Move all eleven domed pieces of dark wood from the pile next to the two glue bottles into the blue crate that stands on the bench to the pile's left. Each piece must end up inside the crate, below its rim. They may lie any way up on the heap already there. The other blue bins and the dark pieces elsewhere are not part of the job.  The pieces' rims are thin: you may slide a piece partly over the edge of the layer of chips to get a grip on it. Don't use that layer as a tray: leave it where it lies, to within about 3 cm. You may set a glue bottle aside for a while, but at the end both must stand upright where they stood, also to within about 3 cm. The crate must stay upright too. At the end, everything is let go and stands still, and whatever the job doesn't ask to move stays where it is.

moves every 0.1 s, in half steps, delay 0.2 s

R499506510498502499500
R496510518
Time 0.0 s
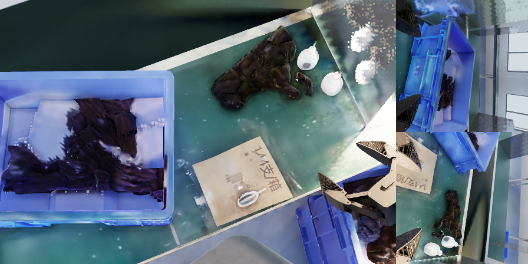C571 R563725312449556566580501560093e606687187 L434729257475529593596497527092e478671124

R488520542496506499500e542524560
R487534561493510496500e547540589
R479546584490512493500
R473552603489516494500
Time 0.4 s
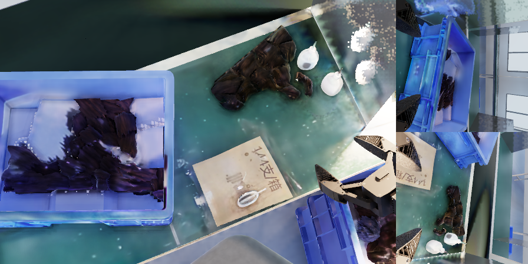C571 R563730319455560566583501555093e609693199 L434729257475529593596497527092e478671124

R465550617489516494500
R464554619489516494500
R463552621489516496500e445552650
R467556615487518496500
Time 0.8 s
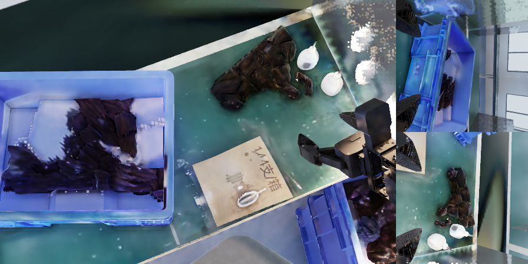C571 R559744340468569565590501543093e606708227 L434729257475529593596497527092e478671124

R473544596489514494500
R474536580493510496500
R483524553494508498500
R488516532496506499500
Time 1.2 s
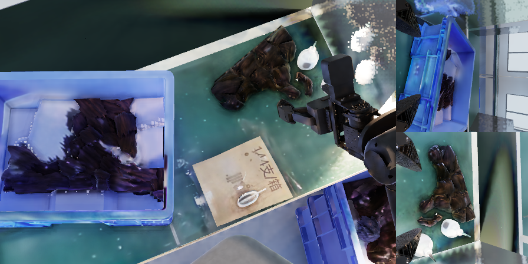C571 R555754360478575562594500533093e596715249 L434729257475529593596497527092e478671124

R495506515e505494518
R496502505e514492509
hold
hold
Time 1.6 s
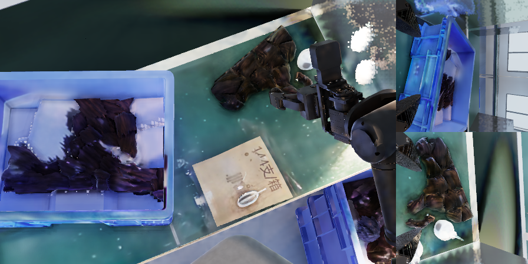C571 R553756364480576562595500531093e593715255 L434729257475529593596497527092e478671124

hold
hold
R509498499500504500495
R516496497500508500495
R535488495502522501481
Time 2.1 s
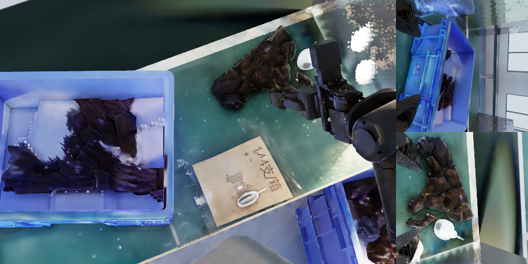C571 R554756364482577562596499529091e592715254 L434729257475529593596497527092e478671124

R550480495502532501483
R568474492503542503466e457518476
R582466495505550504474e452518478
R579474490504544501468
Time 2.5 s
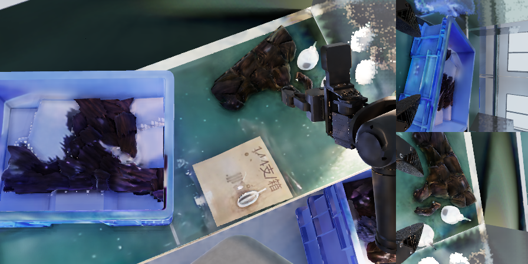C571 R566752362498576565600499504064e584718251 L434729257475529593596497527092e478671124

R559476492504536501479
R541480496504526501483
R526486498503516503491
R515494500502508501495e511498499
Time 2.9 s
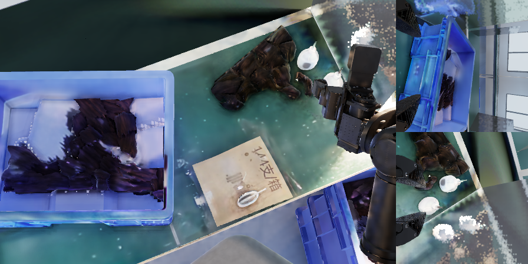C571 R577749360512574566598500482037e578720249 L434729257475529593596497527092e478671124

R506496500e517498499
R503504499
hold
hold
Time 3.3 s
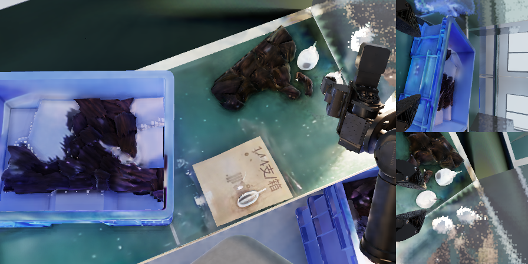C571 R578748361514574566598500479034e578720248 L434729257475529593596497527092e478671124

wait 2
R500506506
R500512515
R502528520
R505542525e552488500
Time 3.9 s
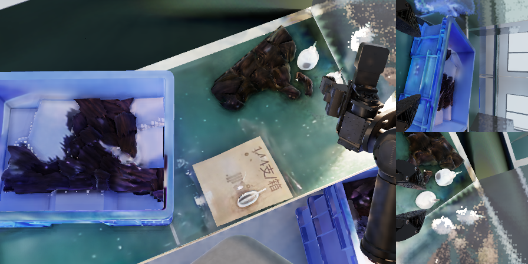C571 R578750363514574566598500479034e581720249 L434729257475529593596497527092e478671124

R507550523e560486503
R508552521
R503536518
R502520513
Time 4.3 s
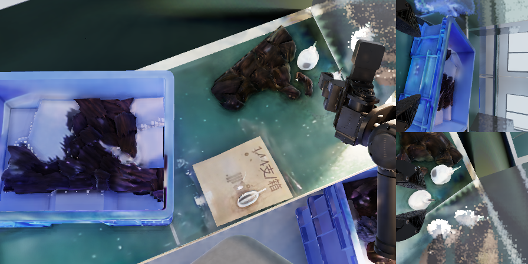C571 R579757368514574566598500479034e587718249 L434729257475529593596497527092e478671124

R501506509500500500474e514494509
R501500504500500500474e513494504
R502500501498500499481
R498502499500500500493
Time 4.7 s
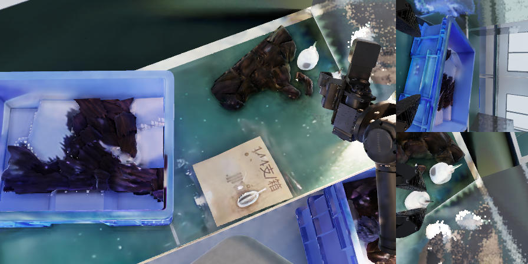C571 R580759370514574566598500479016e589717251 L434729257475529593596497527092e478671124

R498502499500500500493
R499502497500500500493
hold
hold
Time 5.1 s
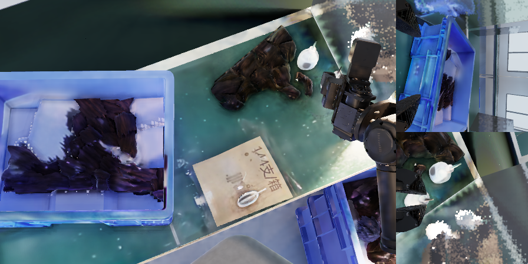C571 R580759370514574566598500479016e589717251 L434729257475529593596497527092e478671124

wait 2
R500496500
R500490500
R498476499
R498462499
R485462487e506500496
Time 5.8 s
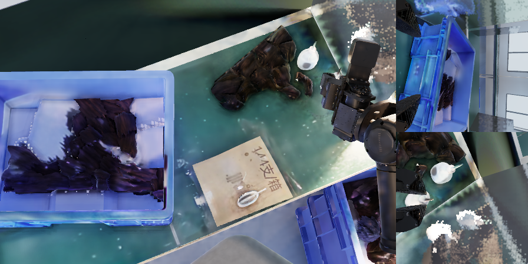C571 R579759368514575565598499480016e589717250 L434729257475529593596497527092e478671124

R472472468e507502477
R459490445
R449496435
R441498428
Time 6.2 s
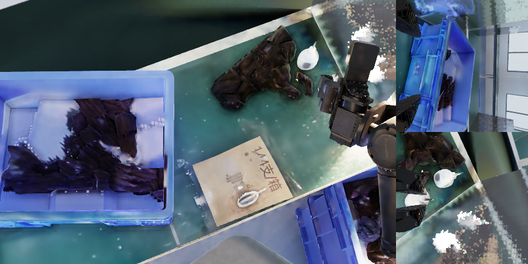C571 R573754360515574565598499479016e588718245 L434729257475529593596497527092e478671124

R442496427e504502441
R444496427e518496445
R446500426
R449506437
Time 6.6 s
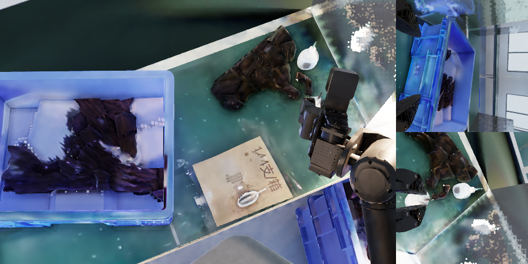C571 R562753346515574566598500479016e587719234 L434729257475529593596497527092e478671124

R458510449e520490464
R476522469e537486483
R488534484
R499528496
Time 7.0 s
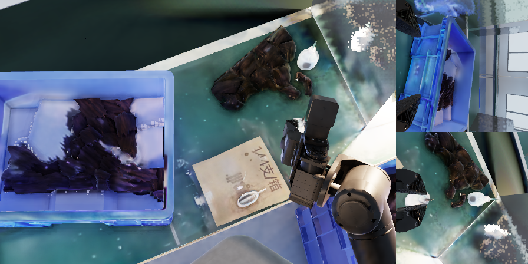C571 R555757337514574566598500479016e590718227 L434729257475529593596497527092e478671124

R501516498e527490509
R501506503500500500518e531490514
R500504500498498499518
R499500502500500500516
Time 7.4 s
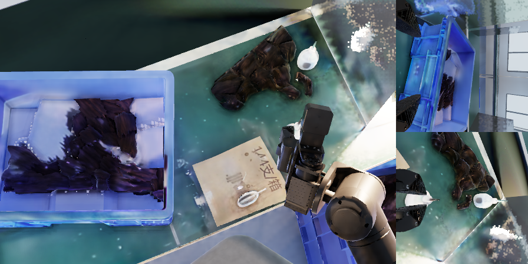C571 R555760336514574565598500479021e594716227 L434729257475529593596497527092e478671124

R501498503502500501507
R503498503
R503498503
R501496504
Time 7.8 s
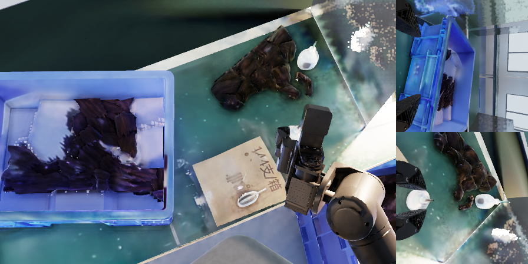C571 R555760336513575565598500480032e595716227 L434729257475529593596497527092e478671124

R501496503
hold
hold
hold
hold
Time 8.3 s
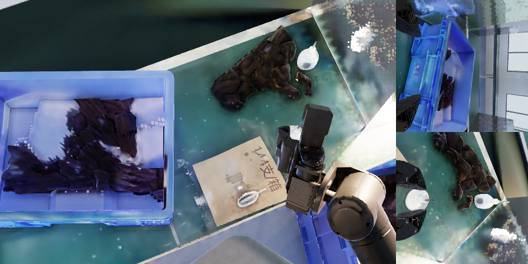C571 R555760337513574566598500480032e595716227 L434729257475529593596497527092e478671124

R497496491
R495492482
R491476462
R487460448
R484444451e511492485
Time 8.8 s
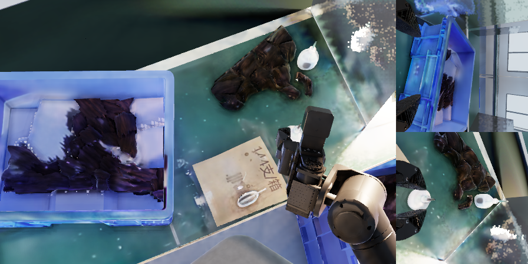C571 R555757333514574566598500479032e596715225 L434729257475529593596497527092e478671124

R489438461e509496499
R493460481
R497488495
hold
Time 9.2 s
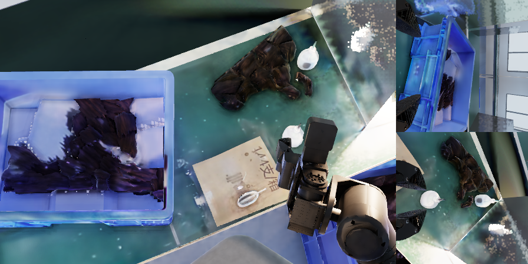C571 R553747326513574566598501480032e597714223 L434729257475529593596497527092e478671124

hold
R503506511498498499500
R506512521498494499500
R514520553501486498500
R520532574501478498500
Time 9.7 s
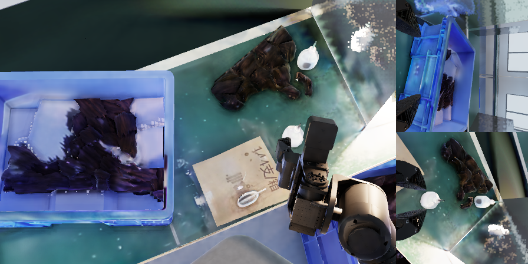C571 R553748327512575566598500482032e599713226 L434729257475529593596497527092e478671124

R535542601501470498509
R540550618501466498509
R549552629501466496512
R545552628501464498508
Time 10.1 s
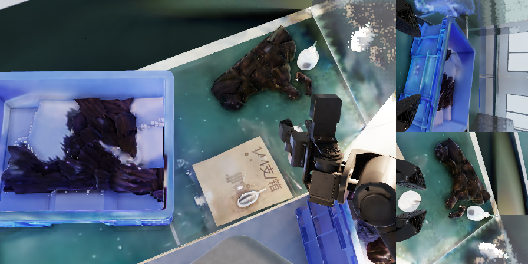C571 R557758349494574567600501508040e609708241 L434729257475529593596497527092e478671124

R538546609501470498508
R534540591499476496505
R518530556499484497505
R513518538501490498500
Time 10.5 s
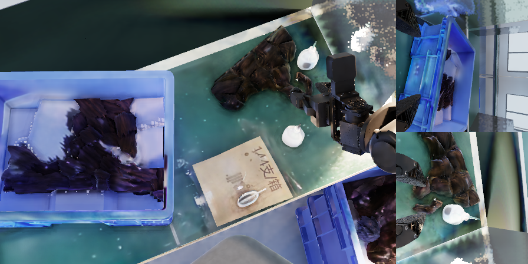C571 R563766368481574564596501527048e615701255 L434729257475529593596497527092e478671124

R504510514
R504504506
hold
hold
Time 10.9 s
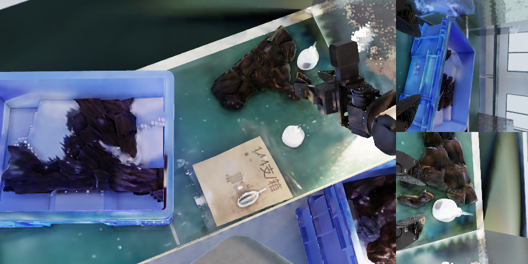C571 R565768373479574564595500531051e616698260 L434729257475529593596497527092e478671124

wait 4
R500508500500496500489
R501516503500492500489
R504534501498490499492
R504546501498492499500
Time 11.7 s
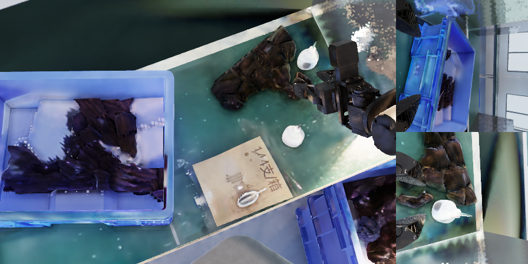C571 R565770373476574563594500535043e616698261 L434729257475529593596497527092e478671124

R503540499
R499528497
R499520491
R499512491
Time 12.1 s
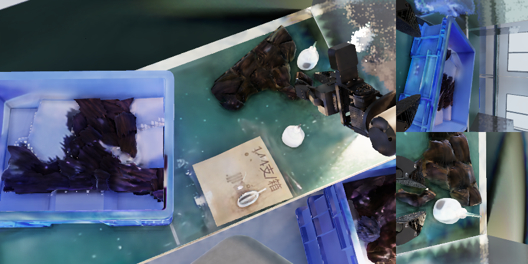C571 R565775375475574563593500537041e615698262 L434729257475529593596497527092e478671124

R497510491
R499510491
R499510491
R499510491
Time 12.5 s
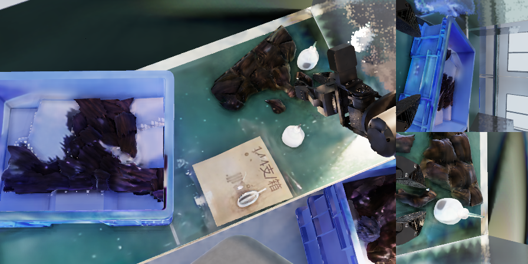C571 R565775375475574563593500537041e615698262 L434729257475529593596497527092e478671124

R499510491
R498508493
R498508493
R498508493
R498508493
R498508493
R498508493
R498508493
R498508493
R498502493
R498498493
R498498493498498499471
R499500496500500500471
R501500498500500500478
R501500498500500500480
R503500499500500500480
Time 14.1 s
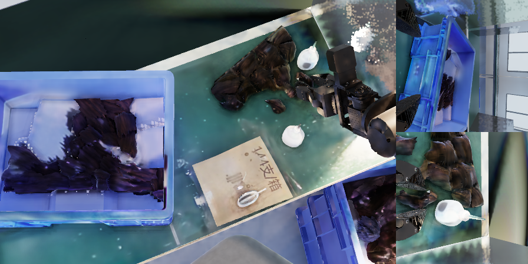C571 R565775374475574562593500538032e615698262 L434729257475529593596497527092e478671124

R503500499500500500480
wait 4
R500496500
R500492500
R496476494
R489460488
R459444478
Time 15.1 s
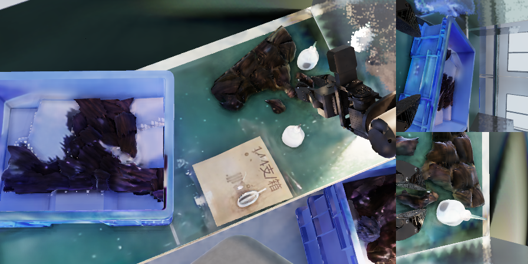C571 R565775372475575561593500538032e616698261 L434729257475529593596497527092e478671124

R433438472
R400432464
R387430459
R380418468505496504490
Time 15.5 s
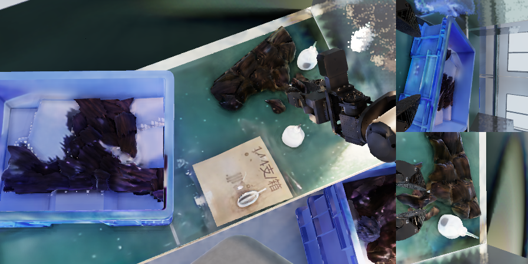C571 R554766364476576561593499537032e614700259 L434729257475529593596497527092e478671124

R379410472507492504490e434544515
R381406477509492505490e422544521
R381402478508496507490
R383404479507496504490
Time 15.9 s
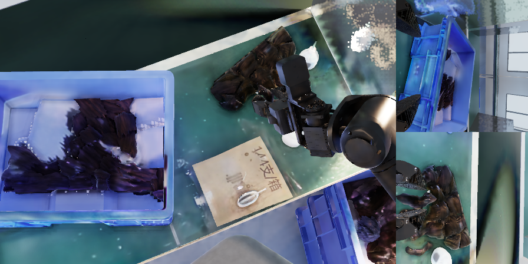C571 R529750354473575561591499541032e600708262 L434729257475529593596497527092e478671124

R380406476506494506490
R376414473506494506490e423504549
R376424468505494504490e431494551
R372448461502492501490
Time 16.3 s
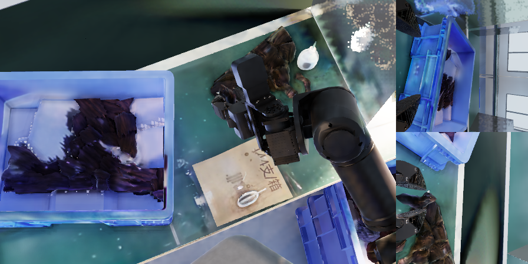C571 R508736348470573562590500544032e584713267 L434729257475529593596497527092e478671124

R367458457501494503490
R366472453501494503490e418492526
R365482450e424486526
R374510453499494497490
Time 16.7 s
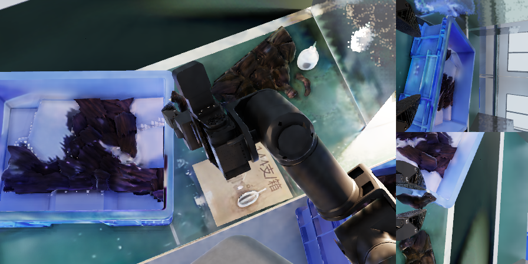C571 R480729337467573560588500548032e566712273 L434729257475529593596497527092e478671124

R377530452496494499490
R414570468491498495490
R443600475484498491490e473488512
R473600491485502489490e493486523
